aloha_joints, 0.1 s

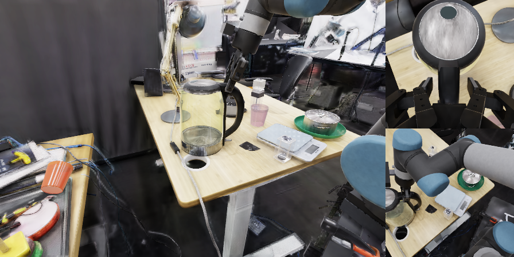R joints -180 -100 125 -124 -73 -66, 416 206 226, 13 30 -94, 92 -40 0, 55. Camera -94 521 394, 82 -31 -48, -36 -93 -2
[-3.147, -1.738, 2.184, -2.157, -1.266, -1.145, 0.65]

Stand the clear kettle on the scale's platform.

[-3.144, -1.732, 2.189, -2.165, -1.267, -1.142, 0.60]
